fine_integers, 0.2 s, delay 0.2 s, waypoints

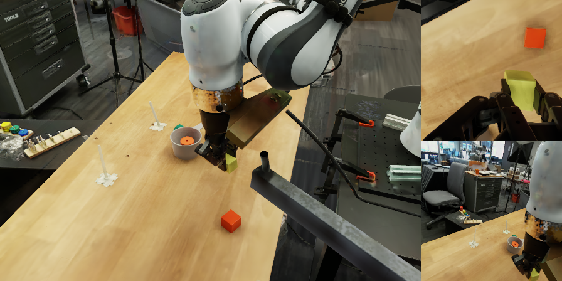R 437 294 156, -6 -15 -99, 37 91 -17, 28. Camera 280 808 639, 27 -73 -62, -94 -35 0
43665,29396,15627,-5936,-30404,2539,2798

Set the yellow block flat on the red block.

41014,33107,8027,-6564,-30217,2578,28
